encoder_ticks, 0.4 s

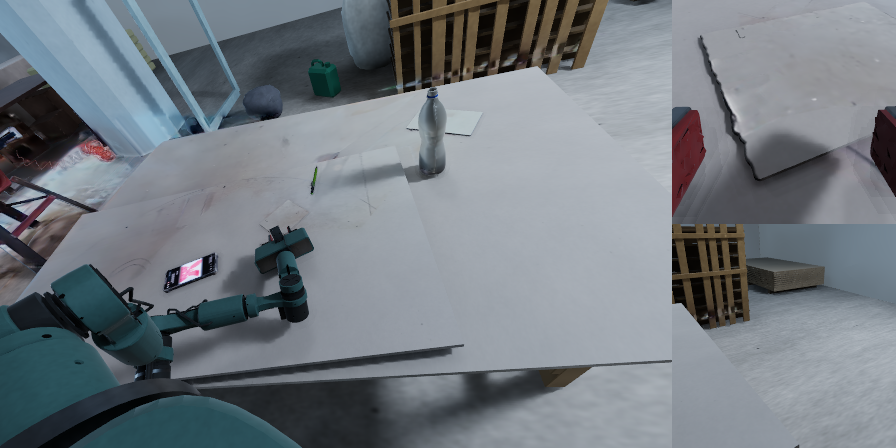R joints 103 -89 71 136 -30 -39 -158, 560 -413 315, 100 0 2, 0 -100 -1, 86. L joints -100 -63 127 -105 54 93 -104, 574 622 22, 50 79 -36, 84 -54 -1, 53. Base. Head 37 52. Camera 296 28 647, 45 53 -72, 56 -79 -23
3219,1031,2858,3598,1702,1609,252,86,910,1335,3491,858,2666,3101,864,53,0,0,2048,2473,2637

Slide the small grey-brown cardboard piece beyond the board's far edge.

3219,1031,2858,3598,1702,1609,252,86,910,1333,3491,871,2668,3094,854,52,0,0,2048,2473,2637
